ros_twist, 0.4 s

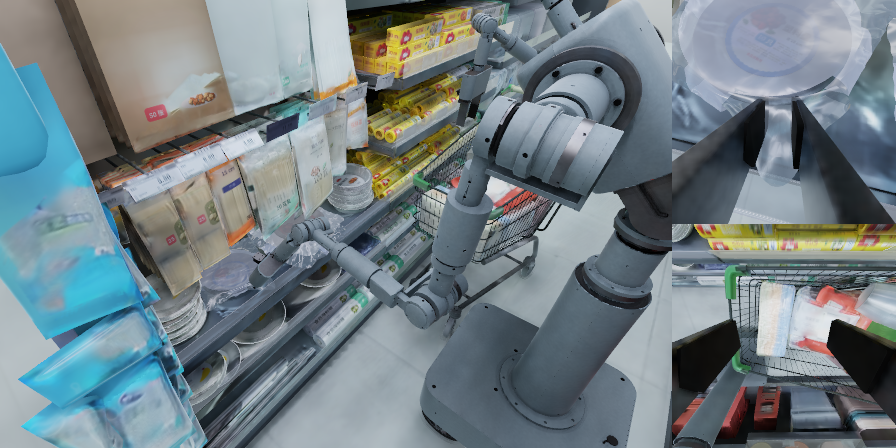R 396 -416 334, 2 -1 -100, 0 -100 1, 88. L 606 454 26, 55 11 -83, 19 -98 0, 21. Camera -89 891 850, 52 -60 -61, -76 -65 0

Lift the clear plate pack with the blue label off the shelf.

right_twist: {linear: {x: 0.000, y: 0.000, z: 0.000}, angular: {x: 0.00, y: 0.00, z: 0.00}}
right_gripper: {position: 0.088}
left_twist: {linear: {x: -0.074, y: 0.011, z: 0.157}, angular: {x: -0.03, y: 0.10, z: -0.03}}
left_gripper: {position: 0.000}
